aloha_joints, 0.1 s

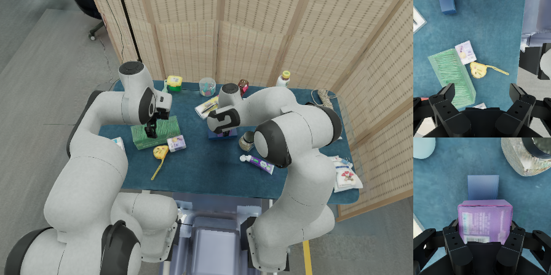R joints 18 21 5 -129 -3 149 60, 494 -29 74, -1 0 -100, -98 -19 0, 64. L joints 1 -40 1 -153 -1 114 46, 338 258 318, 1 -3 -100, -100 -2 -1, 85. Camera -113 26 1106, 47 3 -88, 8 -100 1
[0.016, -0.690, 0.013, -2.664, -0.016, 1.984, 0.805, 1.00, 0.319, 0.366, 0.094, -2.250, -0.060, 2.607, 1.054, 0.75]

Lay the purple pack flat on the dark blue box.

[0.016, -0.690, 0.013, -2.664, -0.016, 1.984, 0.805, 1.00, 0.325, 0.386, 0.088, -2.244, -0.069, 2.620, 1.061, 0.75]
